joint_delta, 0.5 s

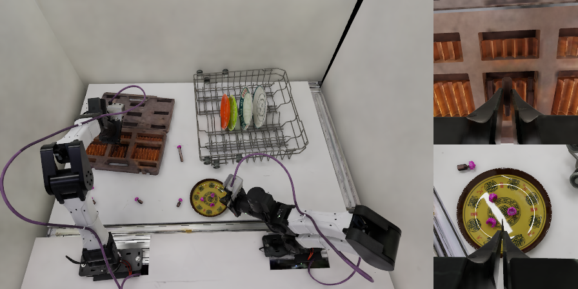R joints 54 55 4 26 0 0, 165 -81 64, 54 74 -40, 81 -59 0, 2. L joints 3 118 85 -33 6 13, 454 320 53, 43 -9 -90, -20 -98 0, 11. Camera -166 -9 984, 52 -7 -85, -10 -99 2

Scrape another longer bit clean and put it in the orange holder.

R500500500500500500498 L498497472508495495489
